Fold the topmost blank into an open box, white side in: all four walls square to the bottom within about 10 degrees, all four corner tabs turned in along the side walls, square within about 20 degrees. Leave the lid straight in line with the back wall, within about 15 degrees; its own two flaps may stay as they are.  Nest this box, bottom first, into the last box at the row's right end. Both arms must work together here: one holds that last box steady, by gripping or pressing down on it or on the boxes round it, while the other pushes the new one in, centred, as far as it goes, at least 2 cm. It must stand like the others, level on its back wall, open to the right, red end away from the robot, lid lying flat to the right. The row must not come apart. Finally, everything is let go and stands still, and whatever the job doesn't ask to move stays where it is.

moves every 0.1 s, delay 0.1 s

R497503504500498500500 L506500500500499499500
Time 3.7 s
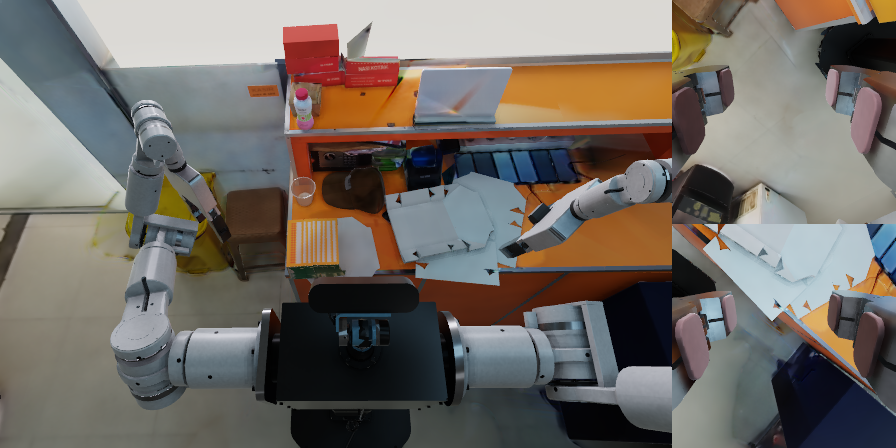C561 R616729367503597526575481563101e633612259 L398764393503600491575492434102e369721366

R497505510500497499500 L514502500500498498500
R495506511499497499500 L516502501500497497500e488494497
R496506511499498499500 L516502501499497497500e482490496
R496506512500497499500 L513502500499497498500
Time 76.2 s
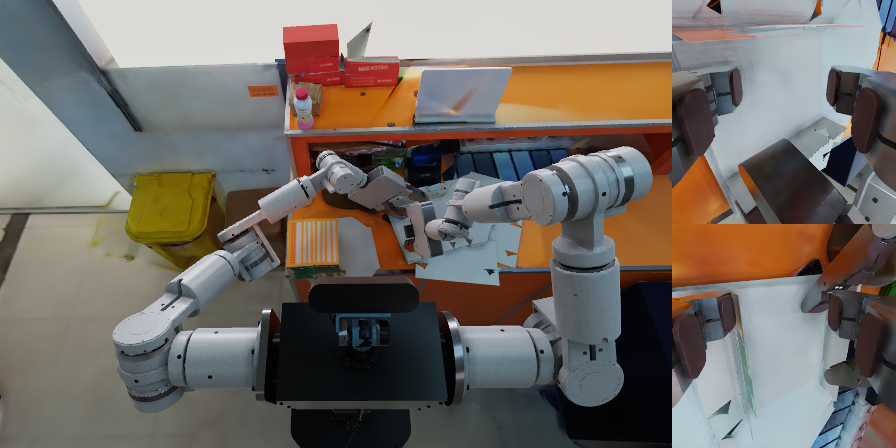C561 R555797409492588546483453587101e579622332 L563800432566575509574433508099e428729368

R499499507
R498498505
hold
R504499495
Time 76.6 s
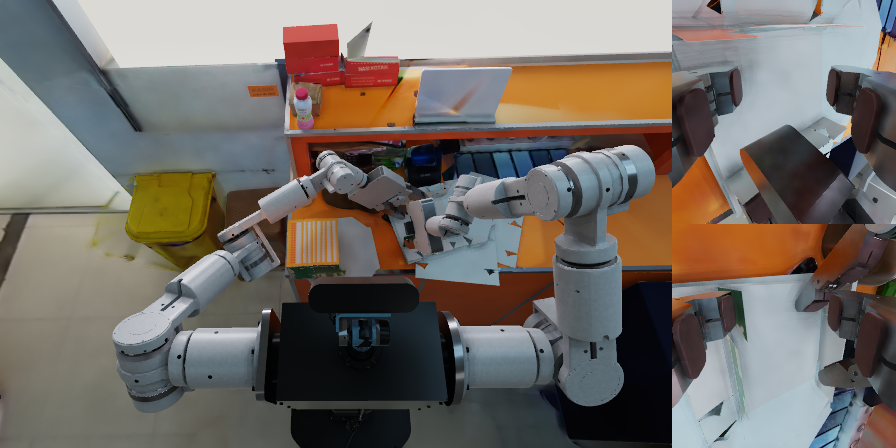C561 R554796410491588546483453587101e581622333 L563800432566575509574433508099e428729368

R508499490
R509499489
R507499491
R509500497
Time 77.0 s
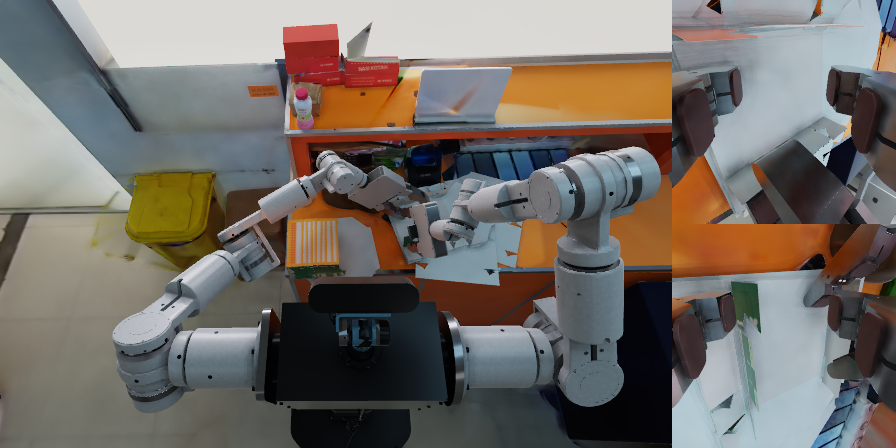C561 R557796406491588546483453587101e582621332 L563800432566575509574433508099e428730368

R513501502498500500500
R515501503
R512500503498500500500e523500510
R513501503
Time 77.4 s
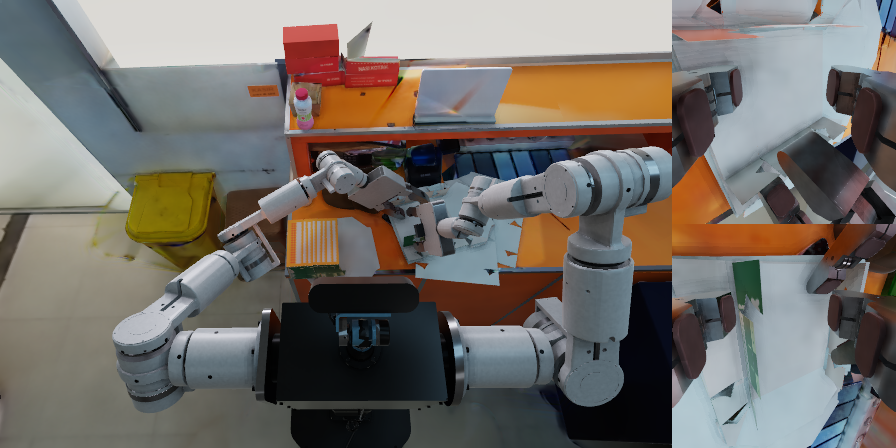C561 R563796407492589544481455587101e590620335 L563800432566575509574433508099e428730368

R512501503498501500500
R513500503497501500500e530501511
R509500502
R509501502499500500500
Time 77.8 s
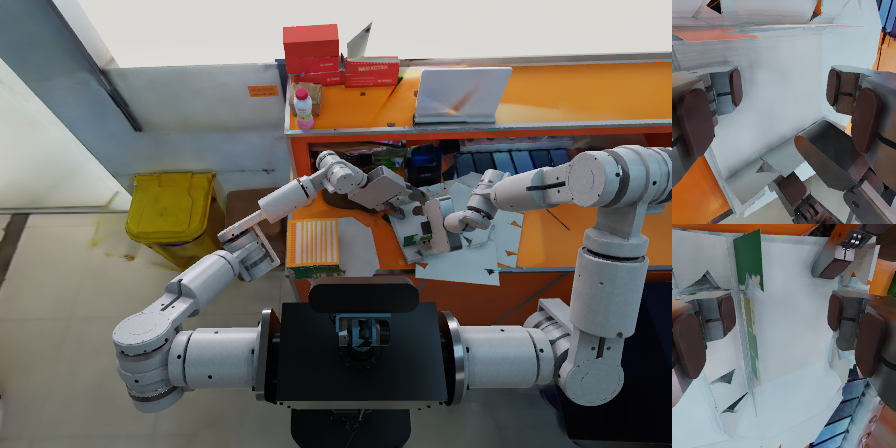C561 R568796409492591542483458589101e600621338 L563800432566575509574433508099e428730368

R512501503498500499500
R513500503e533505509
R512500503498500500500e535506509
R511500504
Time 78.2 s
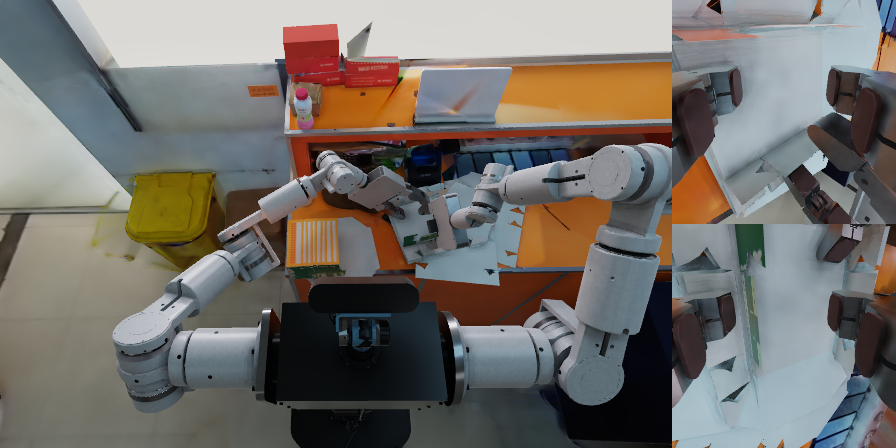C561 R573797410493592539481460590101e610622341 L563800432566575509574433508099e428730368

R513501503498501501500
R514501503498500500500
R510501502
R509501502498501500500
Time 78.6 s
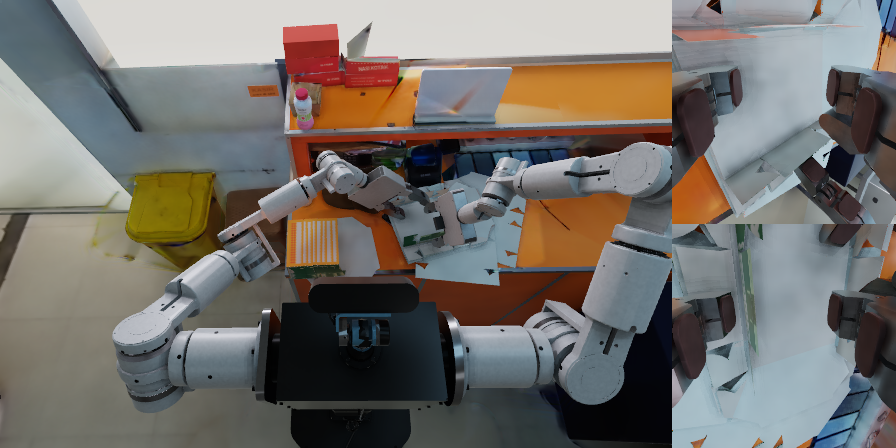C561 R578797411493593537482462591101e621625343 L563800432566575509574433508099e428730368

R512501503
R513500503498500500500
R514500503497500500500
R513501504
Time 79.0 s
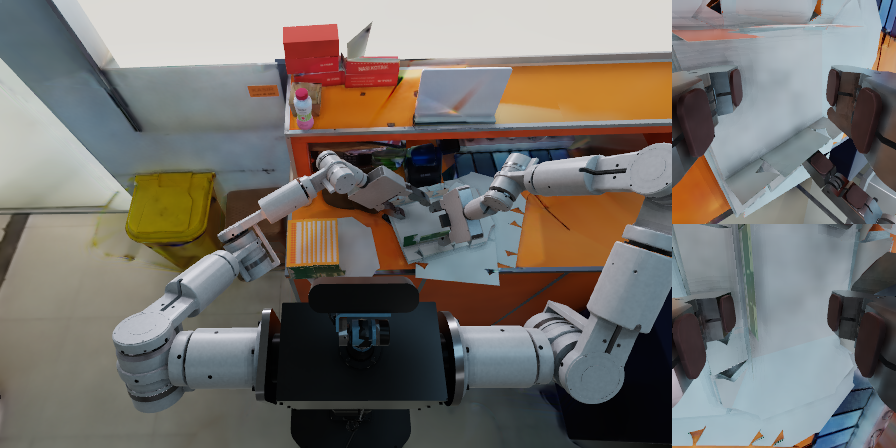C561 R584797412494594534481466592101e630627344 L563800432566575509574433508099e428730368

R513501503498500500500
R513501502
R509500503
R509500502498501500500
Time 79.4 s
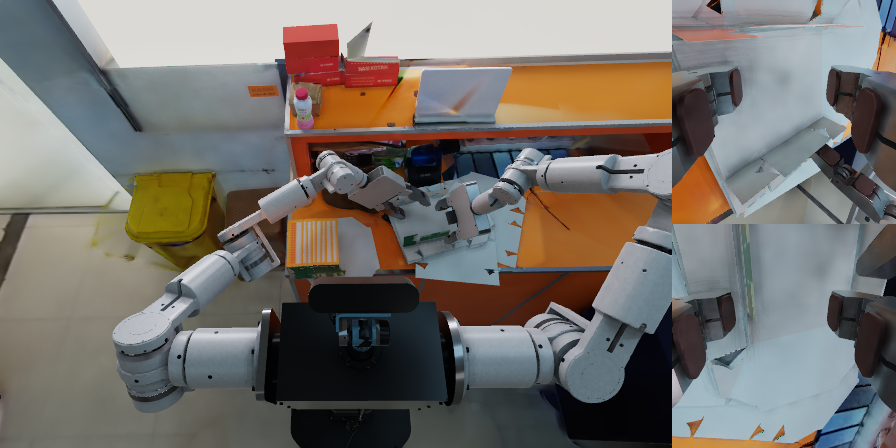C561 R589797413494595532481468593101e638630344 L563800432566575509574433508099e428730368

R509501502
R508501502
R508500501499500500500
R507500502
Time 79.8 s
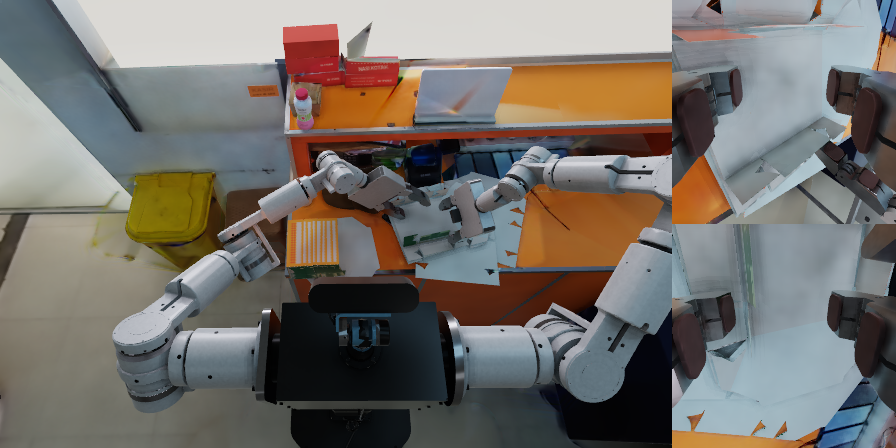C561 R592797414494595530481470593101e642632344 L563800432566575509574433508099e428730368

R506500502499500500500
R506501501
R505501501
R504500501499500500500
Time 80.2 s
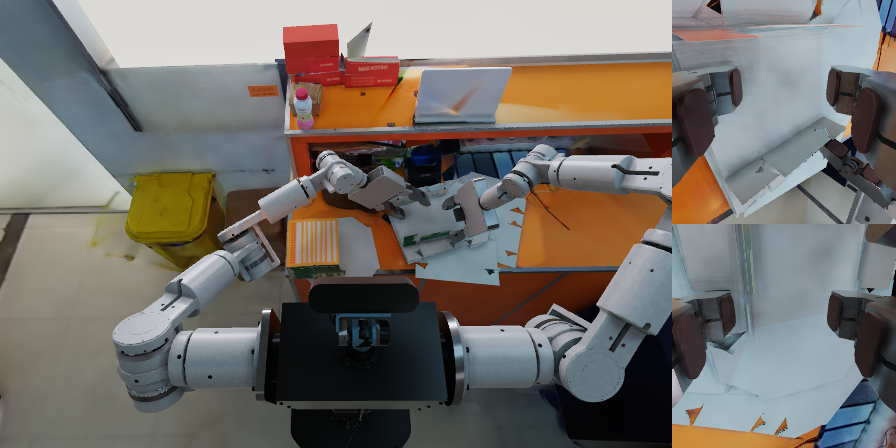C561 R594798414494596529481470594101e645634344 L563800432566575509574433508099e428730368

R505500501
R504500501
R503500501499500500500
R503500501
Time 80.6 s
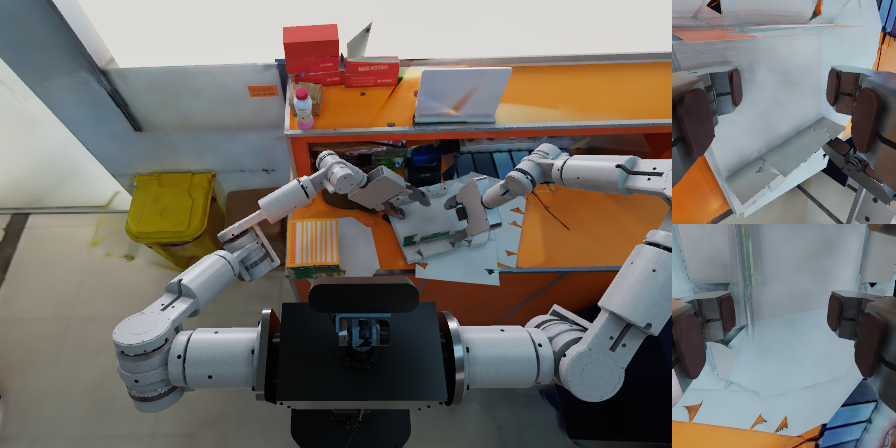C561 R596798415494596528481472594101e647634344 L563800432566575509574433508099e428730368

R503500501
R503501500
R502501500
R502500500
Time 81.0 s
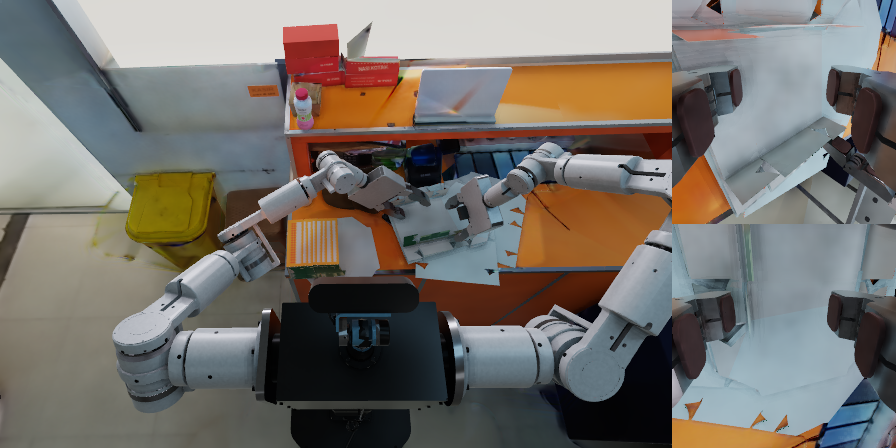C561 R597798415494596527481472594101e648635344 L563800432566575509574433508099e428730368

R502500500499500499500
R502500501
R502500501
R503500500
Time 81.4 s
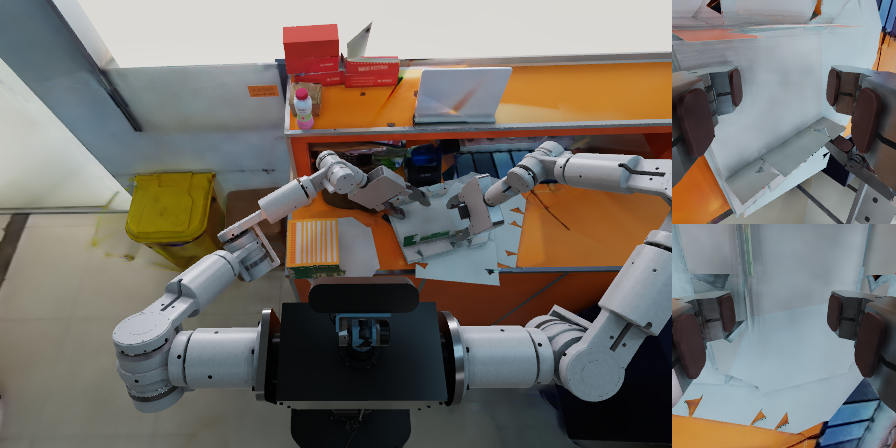C561 R598798415495596527481473594101e648635344 L563800432566575509574433508099e428730368

R503500500
R502500501
R502501500
hold
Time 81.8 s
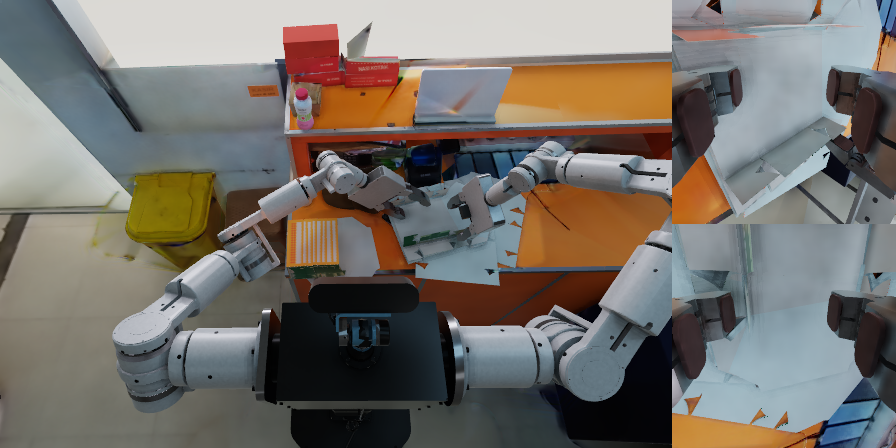C561 R599798416495596527481473594101e649636344 L563800432566575509574433508099e428730368

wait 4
R499498506
R498497512
R498498509
R498499509
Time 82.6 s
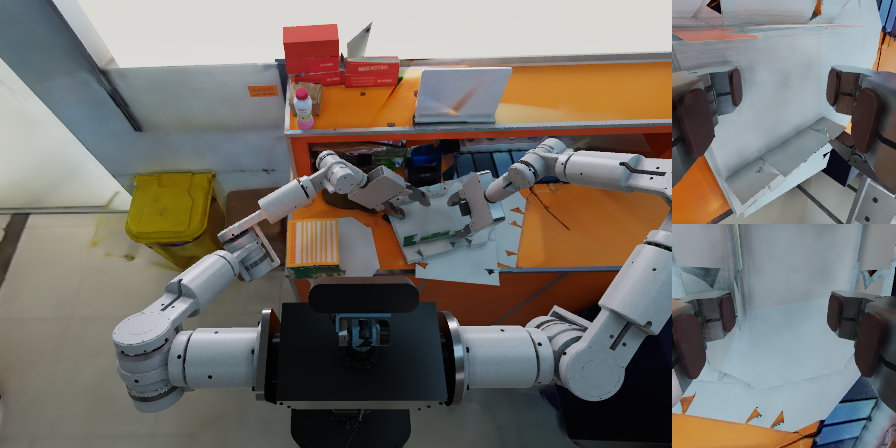C561 R599797418495596527481473594101e649637345 L563800432566575509574433508099e428730368

R498498511
R498498507
R499499501
R501495496
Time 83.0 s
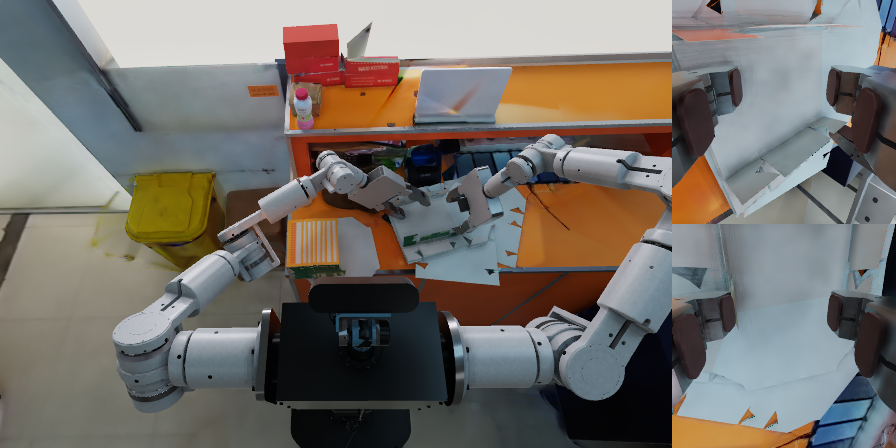C561 R598797421495596527481473594101e649637345 L563800432566575509574433508099e428730368

R502490493
R501492494
R500490498
R500487499
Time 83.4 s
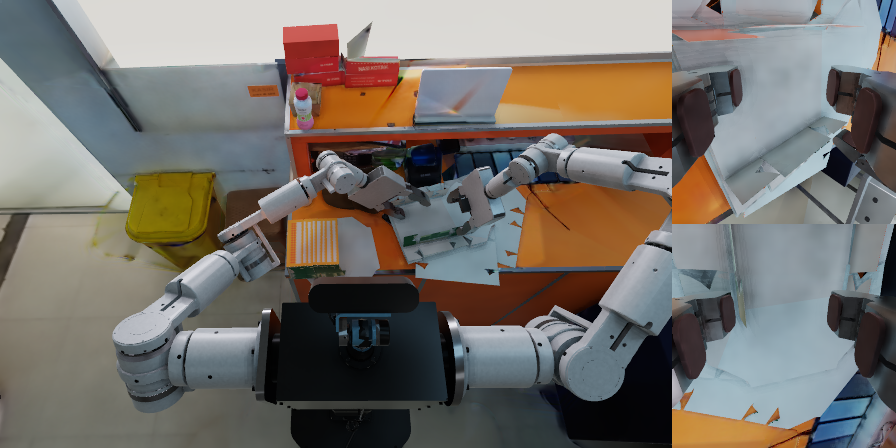C561 R599793419495596526481474594101e650635343 L563800432566575509574433508099e428730368

R500486500
R500485500
R500491500
R504496505498500504500
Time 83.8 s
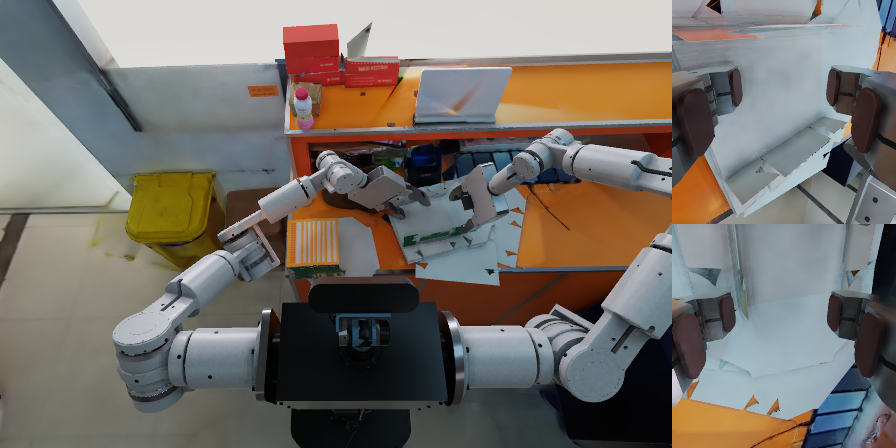C561 R599789419495596526481473594101e652635341 L563800432566575509574433508099e428730368

R508497509496501507500
R510497511496502508500
R508496510496501507500
R508499511496501507500 L502497500
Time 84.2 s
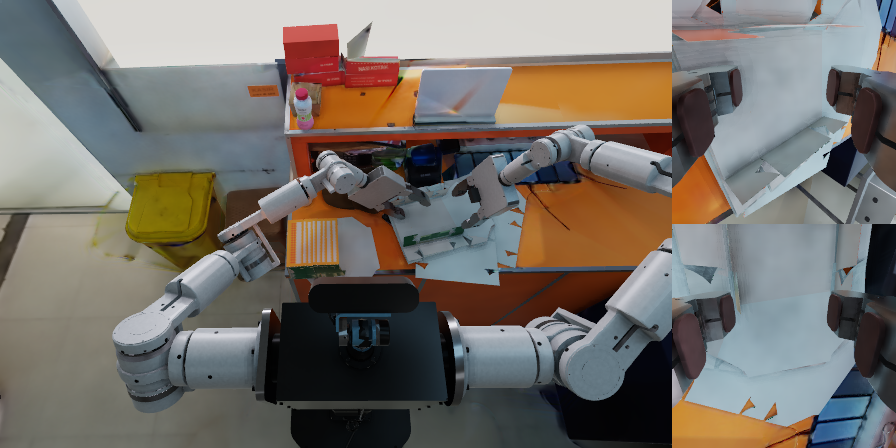C561 R602786422485597521483477596101e662642340 L563800432566575509574433508099e428729368

R509501513497501508500 L504493500
R509502512496502508500 L505492501
R508502510496502507500 L506492501
R507506510496501508500 L504492501
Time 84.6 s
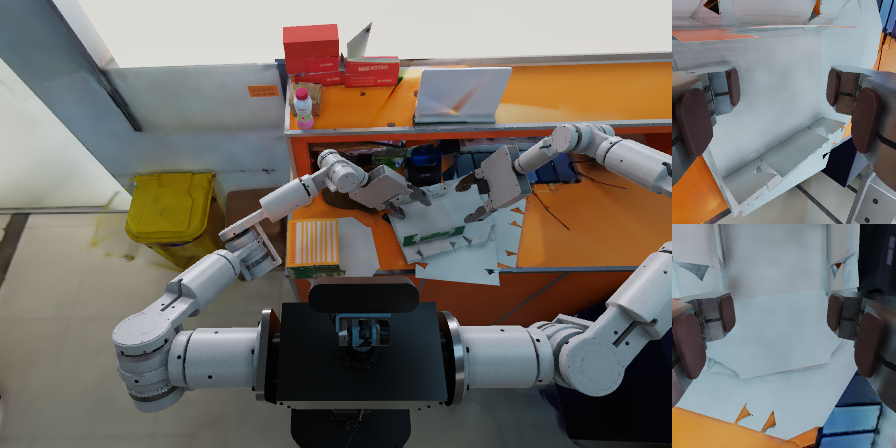C561 R605786427475596515487481597101e668651342 L563800432565575509575434509101e429728368

R506509510496501508500 L503492500
R507511509496502508500 L503492501
R507511508496501507500 L503492500
R503511505496501506500 L499491497
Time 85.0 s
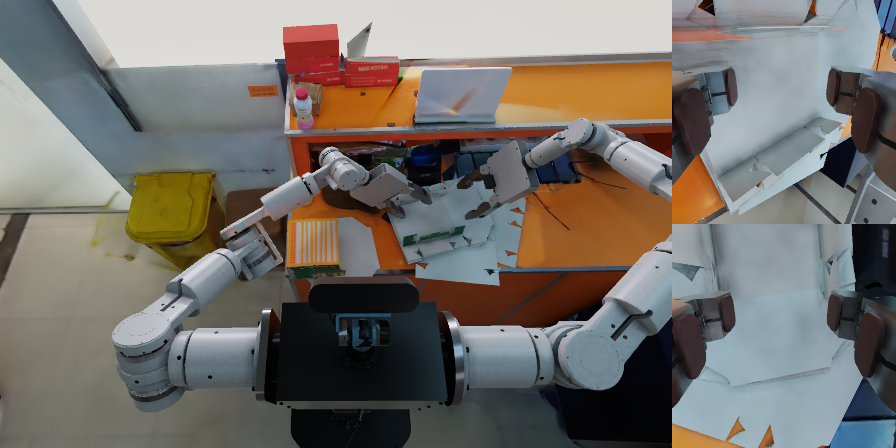C561 R608789431464593510490485598101e671660345 L564798432565576509575435509102e430727369

R501512503497501506500 L495490493
R502512502497501506500 L494490492
R501513501496501507500 L494490492
R501511501497500505500 L495492494500499500500
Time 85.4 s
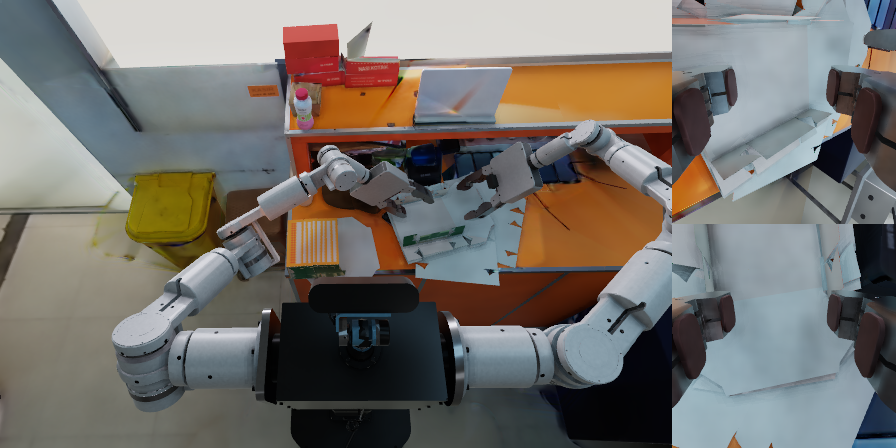C561 R608794432455589506492489599101e672668349 L563791428566575509574434509102e427727369

R498510500497501505500 L493496492
R494510499497501506500 L491499490
R494510499497501506500 L490500490
R494510499497500506500 L490499490500499499500e490518495
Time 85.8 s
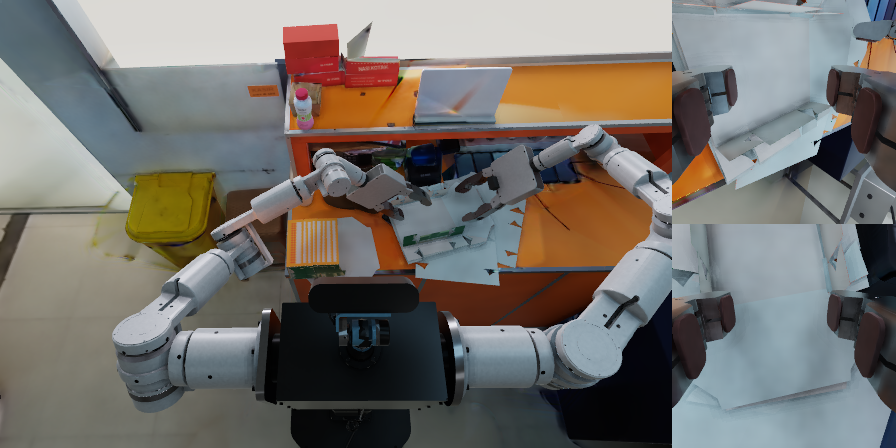C561 R606798432448585503494493600101e671675352 L560790425566575509574434510102e422731369

R495509499497500506500 L491500491e492518493
R493508499497501506500 L493500490
R490506499496501506500 L493500489
R490505498496500506500e490514511 L492500488500499500500
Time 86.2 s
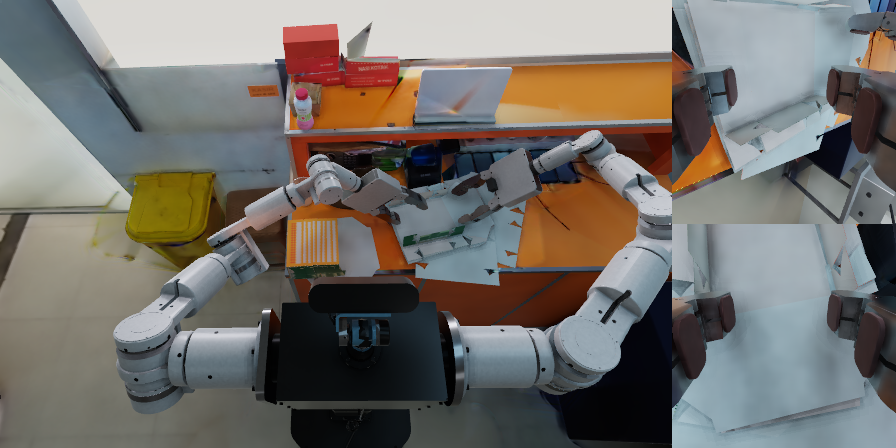C561 R604800432441581500494496600101e670682355 L557790421566574510574433511102e419736367

R489505499497500506500 L492500487
R491505499497501505500 L493500490e498515492
R495504499498501503500 L496500489e502516491
L500499487500499500500
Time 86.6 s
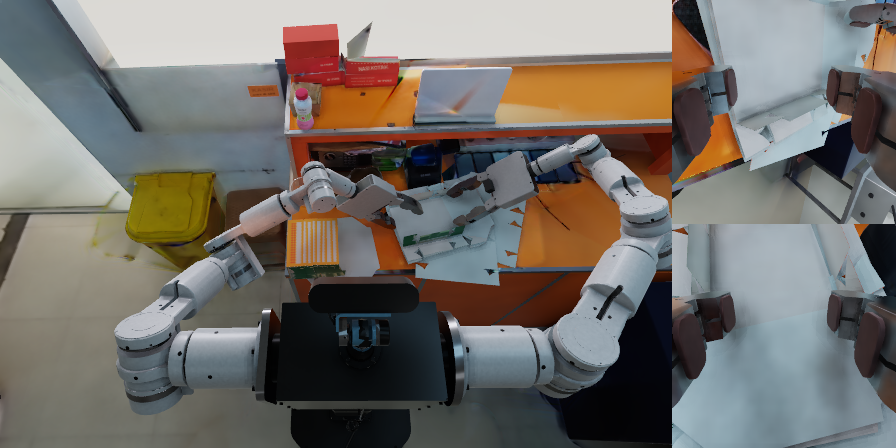C561 R600802431434575496495501600101e666688359 L552792417565575511574434512102e416741365

L500499488
L500500489
L500500490
L500499491e503511492
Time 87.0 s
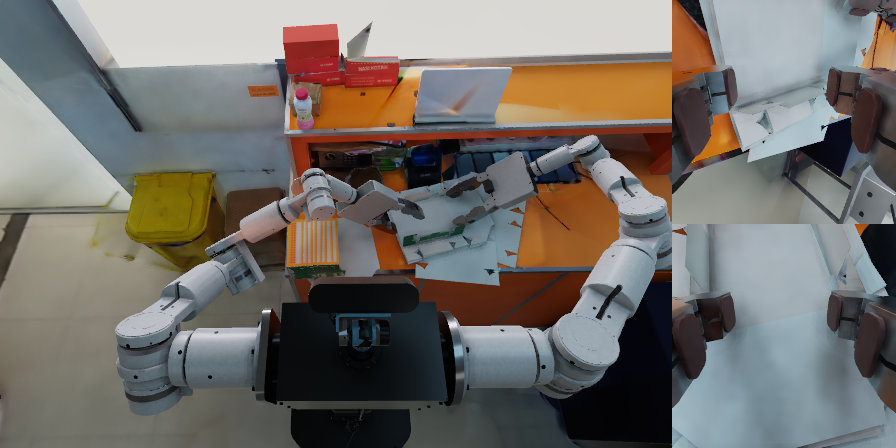C561 R600802431434575496495501600101e666688359 L554790411565575511574434512102e416745363

L500499493500499500500e505511492
Re498495501 L500500494
Re498495501 L501500494
R502502498 L501500494
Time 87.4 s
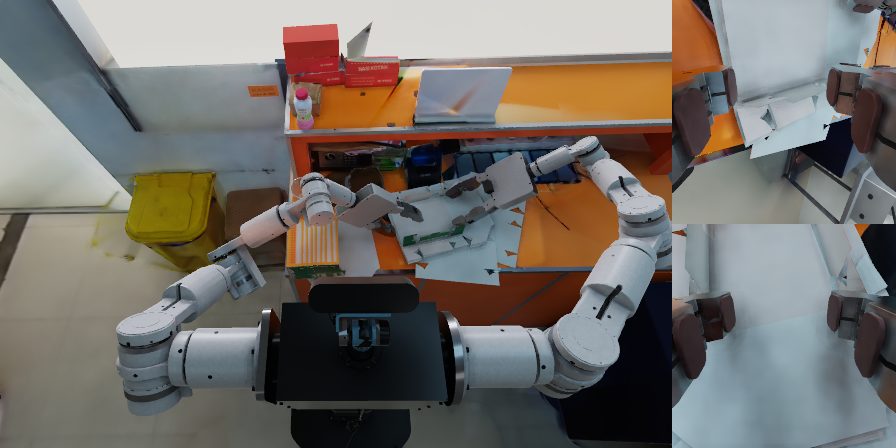C561 R600803431434575496495501600101e666688359 L553791409565575512574434513102e416747361

L501499494
L501499495
L501499496e504507494
L501499496e505508493
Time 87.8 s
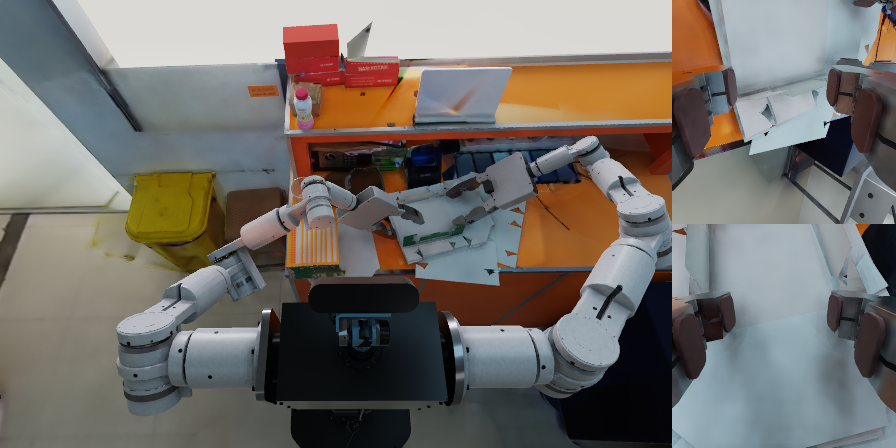C561 R599802431434575496495501600101e666688360 L553792407564576512574435513102e417749360

L502499495
L501499496
L501499497
L501499498
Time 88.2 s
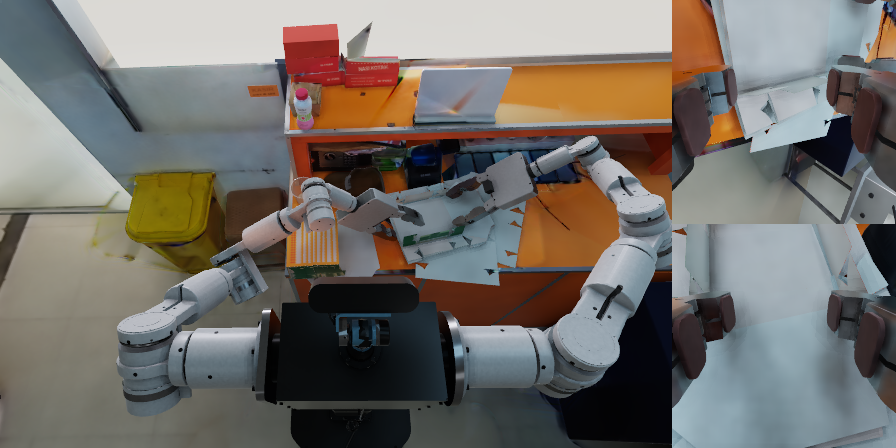C561 R599802431434575496495501600101e665688360 L553791406565575512574434513102e418750359

L501500497500499500500
L501499497
L501499497
L500499498
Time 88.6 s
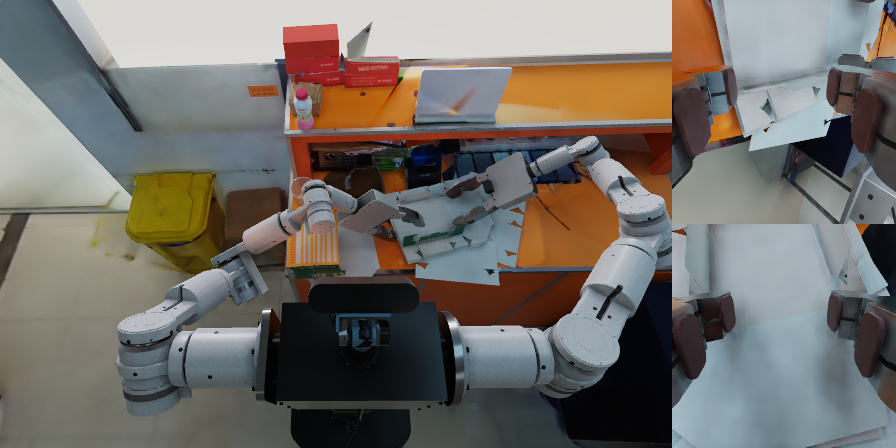C561 R599802431434575496495501600101e665688360 L554791405565575513574434514102e418751359

L500499497
L501499497
L501500497
L500500497e502505496
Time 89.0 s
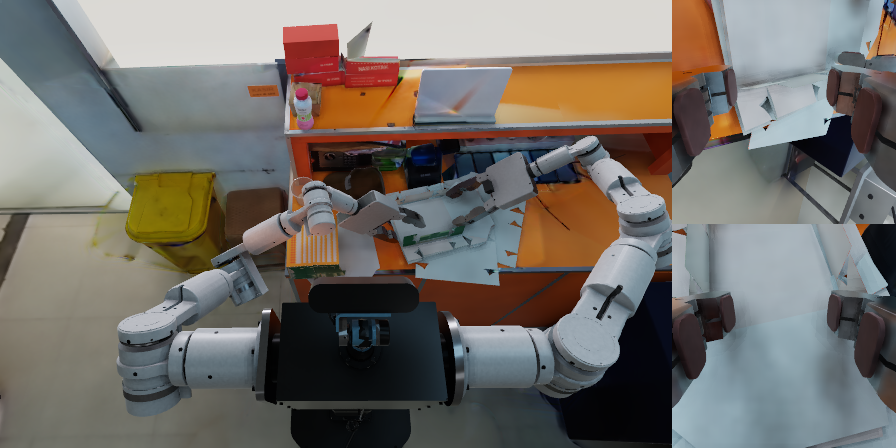C561 R599802431434575496495501600101e665688360 L554791404565575513574434514102e419751358

L500499498e502505495
L501499498
hold
hold
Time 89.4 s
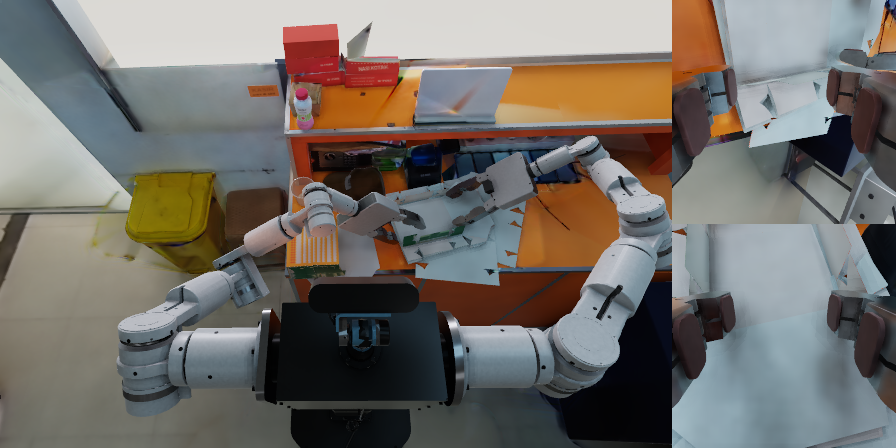C561 R599802431434575496495501600101e665688360 L554792403565575513574434514102e419752357

hold
R498503500
R496507499
R495508498
R496506499500499500500
R497505500
R497506500
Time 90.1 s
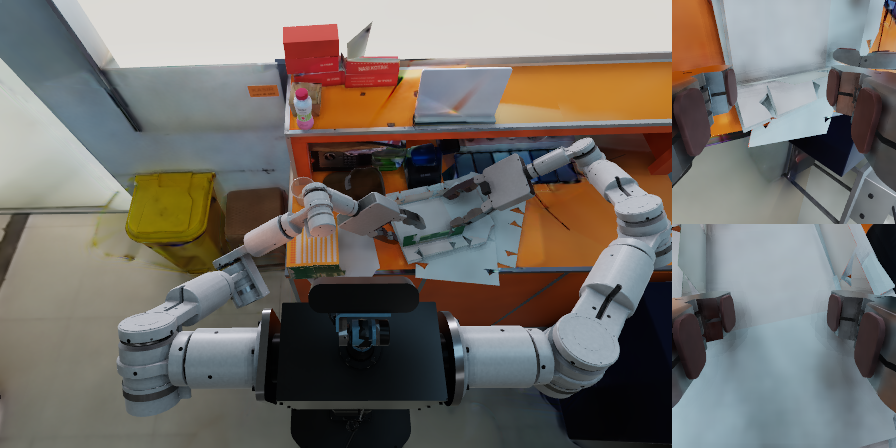C561 R598805431434575496495501600101e665689360 L554791403565575513574434514102e419752357

R497504499
R498504499
R500504500
R500503500
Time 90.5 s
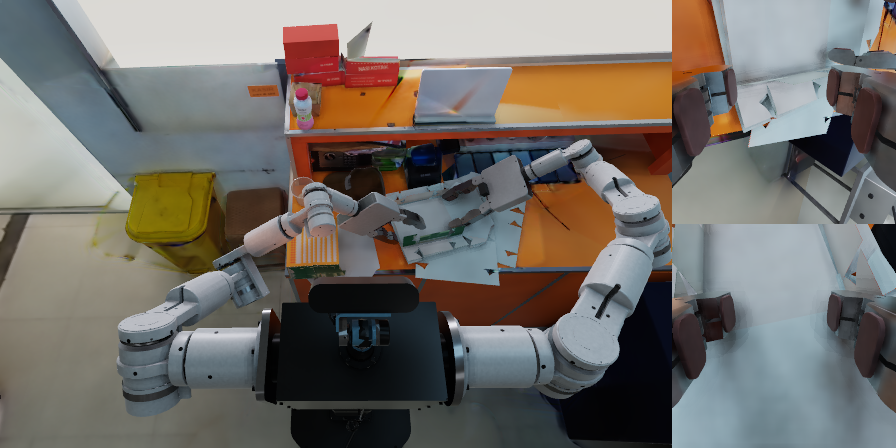C561 R597807431434575496495501600101e664690361 L554791403565575513574434514102e419752357

R500503500
R500503500
R500504500
R500502500
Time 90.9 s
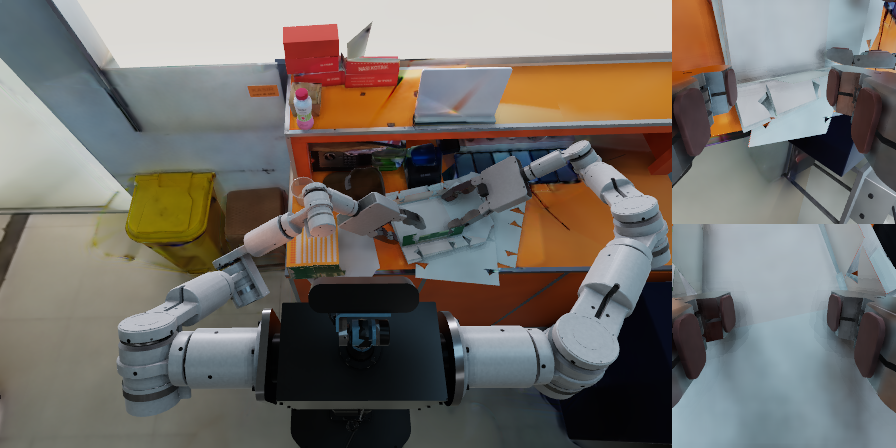C561 R596807431434575496495501600101e664691361 L554791403565575513574434514102e419752357

R499501499
R499501498
R500501498
R499501498
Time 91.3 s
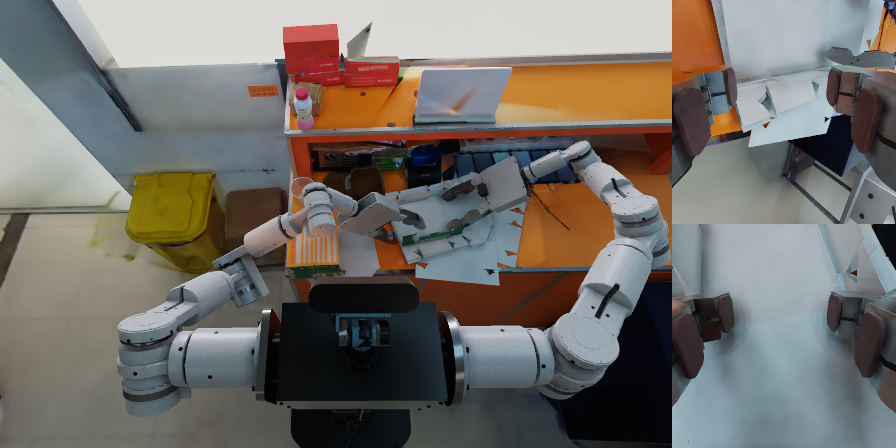C561 R596807431434575496495501600101e665690360 L554791403565575513574434514102e419752357

R499501497
R499501497
R499501497
R499500497
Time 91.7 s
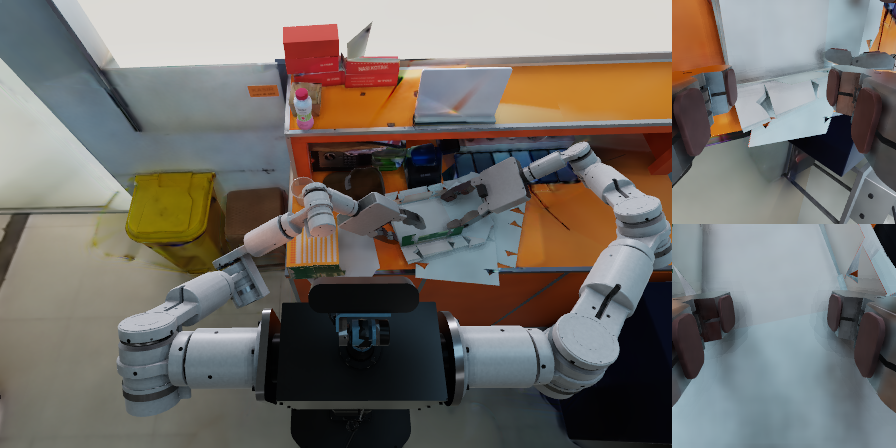C561 R595807430434575496495501600101e665690360 L554791403565575513574434514102e419752357

R499500498
R500501498
R499501497
R499501497
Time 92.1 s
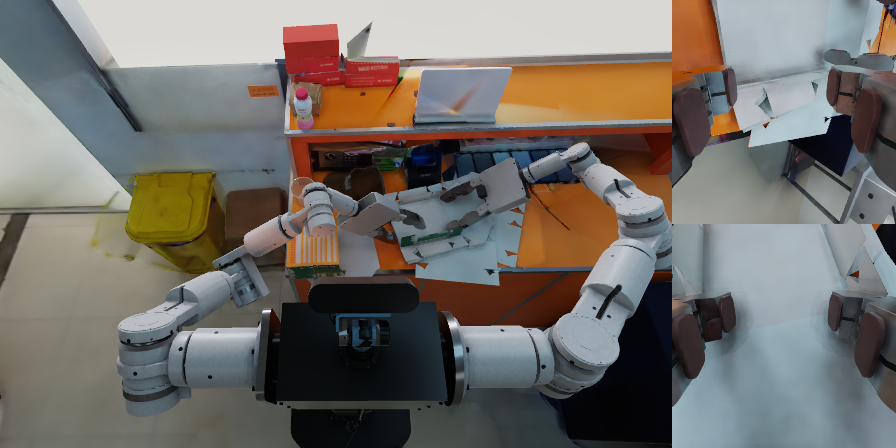C561 R595807430434575496495501600101e666689359 L554791403565575513574434514102e419752357

hold
hold
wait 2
R501502499 L502501495
R501502499 L504503489
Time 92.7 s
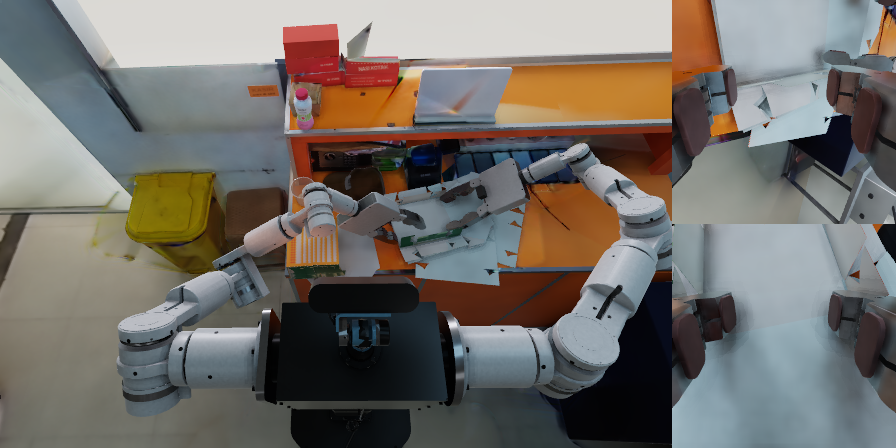C561 R595807429434575496495501600101e666689359 L554791403565575513574434514102e420753357

R500502500 L504503487500499500500
R500502499 L507502494
L510501499
L510495502
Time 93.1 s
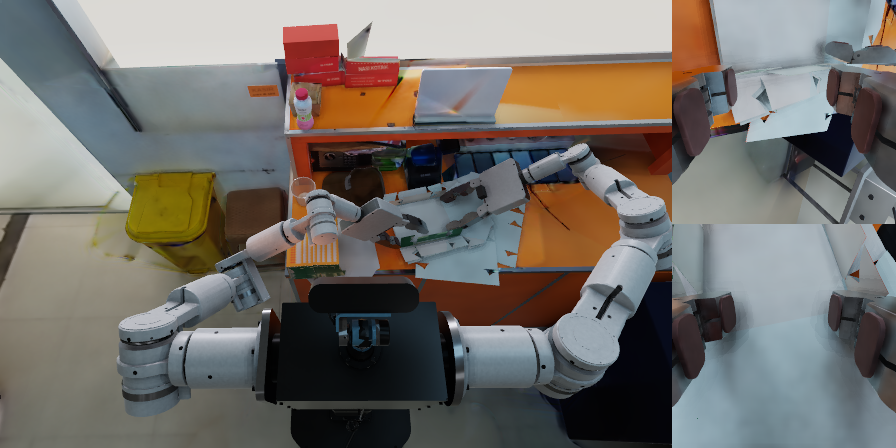C561 R595807429433575496496501600101e666689359 L557793399564575513574434515102e422754356

L509490502
L507491501
L508491501
L510491502
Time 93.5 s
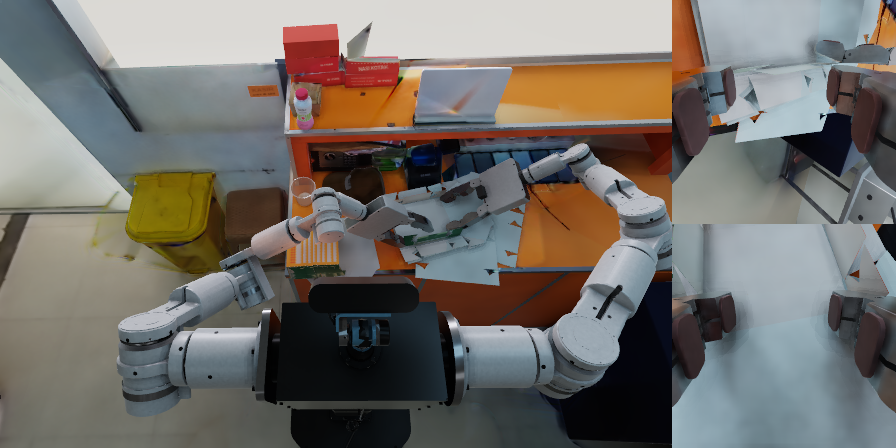C561 R595807429433575496496501600101e666689359 L560790400564575513574434515102e425752356

L510491502
L508493502
L509494502
L509496502
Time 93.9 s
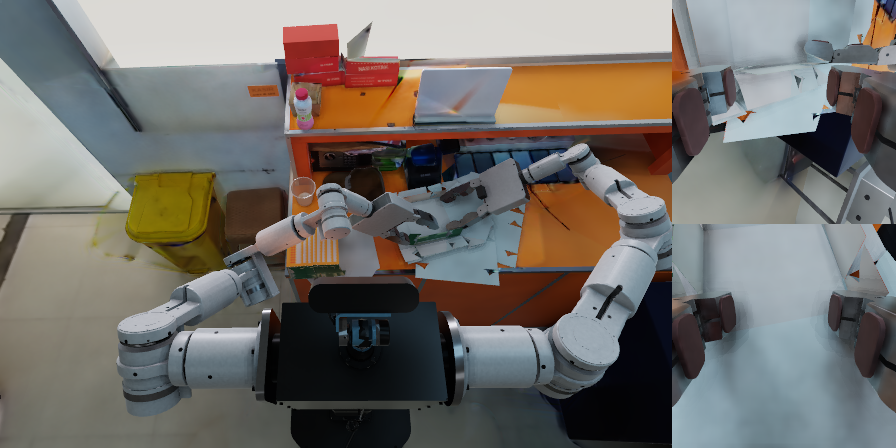C561 R595807429433575496496501600101e666689359 L564787401564576513574434515102e429748358

L508496501
L507497501e500492505
L507497501e499492506
L505497502
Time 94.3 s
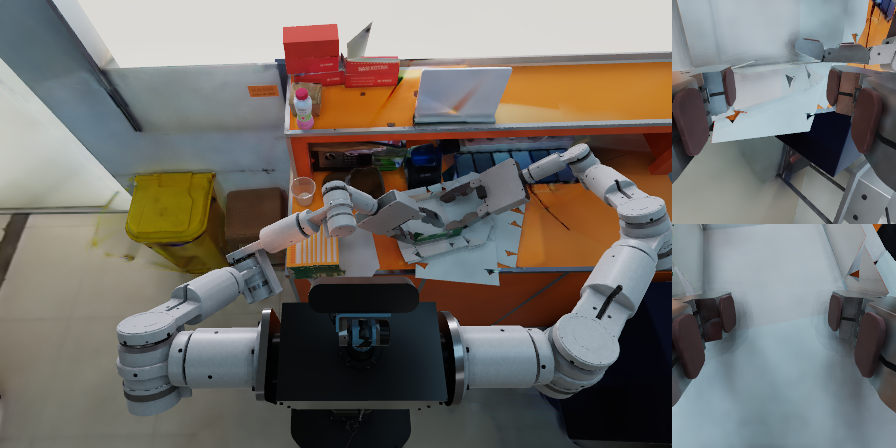C561 R595807429433575496496501600101e666689359 L568785401565575513574434515102e431745359

L504498501
L504500501
L505499501
L505499501
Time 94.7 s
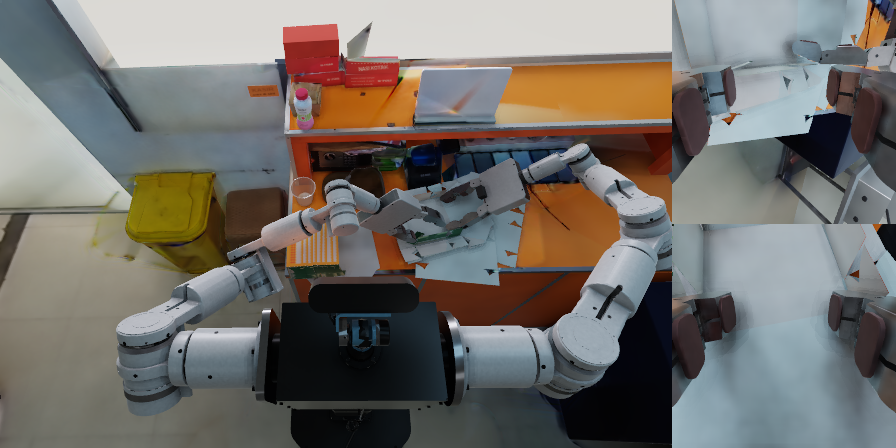C561 R595807429433575496496501600101e666689359 L569785402564575513574434515102e432744360

L504499501
L503499500e498496504
L503500500e497496504
L502501502
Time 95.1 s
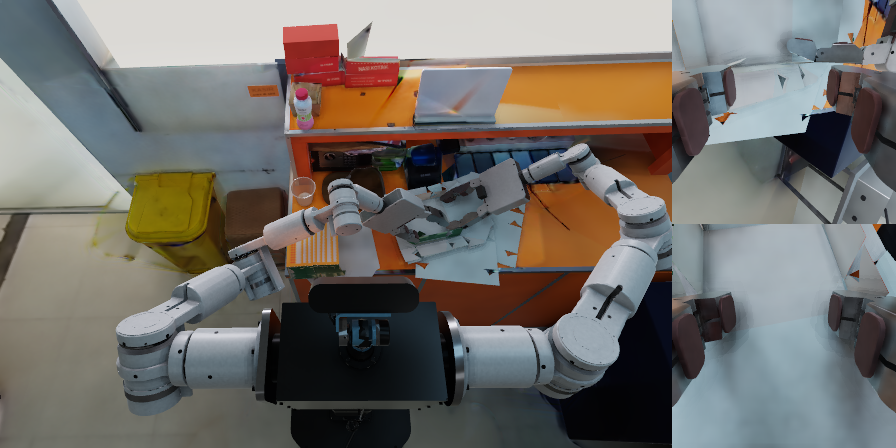C561 R595807429433575496496501600101e666689359 L572783401565575513574434514102e433742360

L503500501
L503500500
L502499500
L502500500
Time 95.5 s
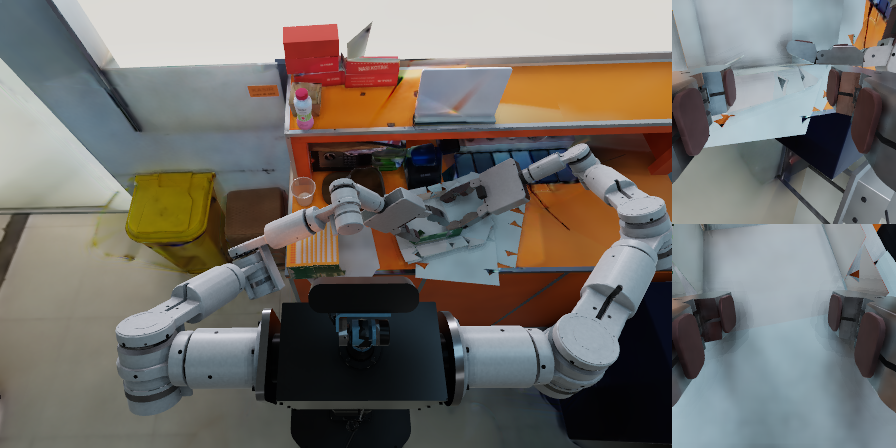C561 R595807429433575496496501600101e666689359 L572784402564575513574434515102e433741361

L502500501
L503499501
L503499500
L502500500
